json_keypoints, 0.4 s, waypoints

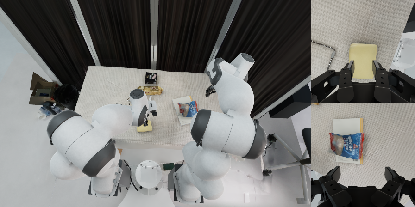R 453 -367 230, -7 20 -98, 32 -92 -21, 85. L 302 41 97, -4 -10 -99, -96 -28 6, 35. Camera -122 -34 1190, 45 1 -89, 7 -100 2
{"right": {"points": [461.5, -391.0, 347.4, 436.2, -318.6, 241.3, 469.8, -415.2, 219.0]}, "left": {"points": [306.7, 52.4, 216.8, 275.8, 33.3, 99.2, 328.8, 48.6, 95.7]}}

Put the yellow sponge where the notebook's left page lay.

{"right": {"points": [461.4, -391.1, 347.3, 436.0, -318.5, 241.3, 469.7, -415.3, 218.9]}, "left": {"points": [296.7, 62.1, 214.1, 269.9, 56.5, 94.0, 324.4, 66.9, 94.2]}}
